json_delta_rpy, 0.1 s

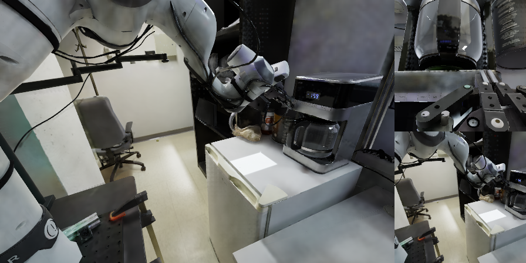R 855 164 248, 76 -10 -64, 14 99 1, 0. Camera 248 -297 462, 33 85 -42, 92 -40 -7

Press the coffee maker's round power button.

{"arm": {"position": {"x": 0.9, "y": -0.2, "z": -0.1}}}
